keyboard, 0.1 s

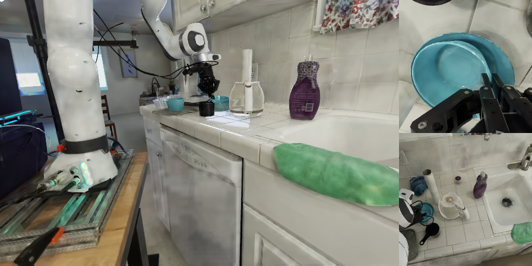R 58 113 1013, 21 98 5, -76 14 63, 4. Camera 375, -1 28 96, 100 4 0

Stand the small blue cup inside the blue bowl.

> f1 x4
